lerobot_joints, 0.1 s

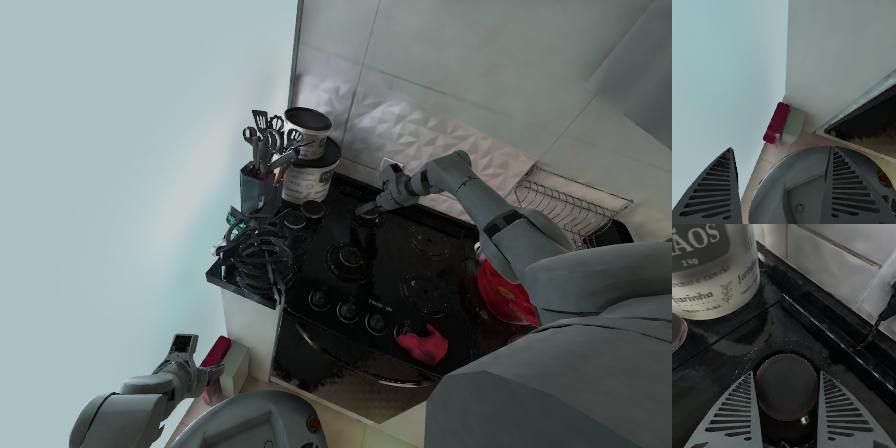R joints -20 -55 -22 -62 31 -51 31, 637 -529 33, 51 8 -85, 15 -99 0, 81. L joints 74 4 19 -107 5 58 -1, 349 80 -183, 40 -14 -90, -34 -94 0, 119. Base. Head -26 48. Camera 60 -1 662, 59 -42 -69, -38 -90 22
{"right_j1.pos": -19.7, "right_j2.pos": -54.5, "right_j3.pos": -22.4, "right_j4.pos": -61.8, "right_j5.pos": 31.4, "right_j6.pos": -50.5, "right_j7.pos": 31.4, "right_grip.pos": 68, "left_j1.pos": 73.6, "left_j2.pos": 3.7, "left_j3.pos": 19.1, "left_j4.pos": -106.7, "left_j5.pos": 5.1, "left_j6.pos": 57.9, "left_j7.pos": -0.8, "left_grip.pos": 99, "forward.pos": 0.0, "left.pos": 0.0, "turn_left.pos": 0.0, "pan.pos": -25.8, "tilt.pos": 47.9}

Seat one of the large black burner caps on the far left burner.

{"right_j1.pos": -24.0, "right_j2.pos": -55.4, "right_j3.pos": -19.4, "right_j4.pos": -64.6, "right_j5.pos": 33.4, "right_j6.pos": -48.4, "right_j7.pos": 29.5, "right_grip.pos": 48, "left_j1.pos": 73.6, "left_j2.pos": 3.7, "left_j3.pos": 19.1, "left_j4.pos": -106.7, "left_j5.pos": 5.1, "left_j6.pos": 57.9, "left_j7.pos": -0.8, "left_grip.pos": 99, "forward.pos": -0.1, "left.pos": 0.0, "turn_left.pos": 0.0, "pan.pos": -25.8, "tilt.pos": 47.9}
